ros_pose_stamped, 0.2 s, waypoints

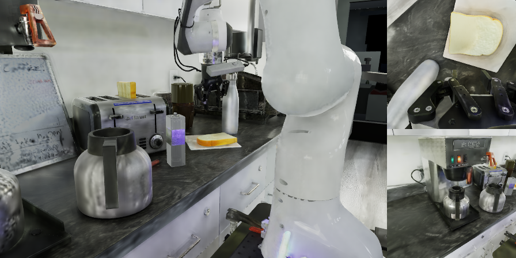R 452 -454 141, 8 -20 -98, 51 85 -13, 49. Camera -99 511 313, 54 -81 -23, -83 -55 0
pose: {position: {x: 0.4522, y: -0.4538, z: 0.1405}, orientation: {x: 0.262, y: 0.959, z: -0.088, w: 0.063}}
gripper: {position: 0.0490}

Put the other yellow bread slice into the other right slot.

pose: {position: {x: 0.4619, y: -0.4700, z: 0.1348}, orientation: {x: 0.287, y: 0.954, z: -0.058, w: 0.062}}
gripper: {position: 0.0539}
